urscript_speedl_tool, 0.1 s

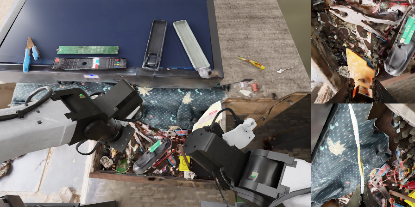R 135 506 164, -2 71 71, 52 61 -60, 2. L -110 528 153, 6 99 14, 88 1 -48, 21. Camera 550, -1 90 44, 100 1 0

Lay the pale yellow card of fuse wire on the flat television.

speedl(in_tool([0.044, -0.243, -0.196, 0.14, -0.18, 0.06]), a=5) # right
rq_move(255) # right
speedl(in_tool([0.049, -0.138, -0.264, 0.02, 0.16, -0.15]), a=5) # left
rq_move(255) # left
